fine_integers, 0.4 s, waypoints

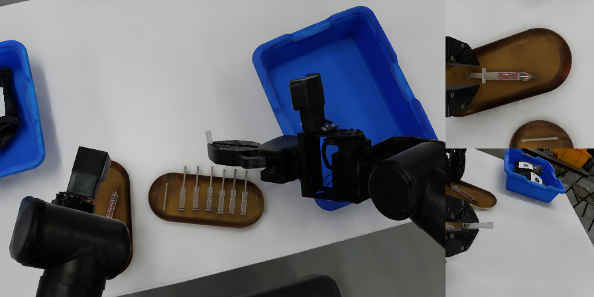R 425 -39 108, 39 69 -60, 22 -71 -67, 8. L 341 196 25, 0 0 -100, -47 -88 0, 26. Camera 255 -4 1021, 18 -5 -98, -25 -97 0
42479,-3870,10758,-22823,-633,-5887,782,34135,19574,2515,-30488,7575,59,2567

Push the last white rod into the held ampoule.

42494,-3885,10758,-22839,-633,-5891,0,34715,18506,5181,-29178,11488,-260,2636
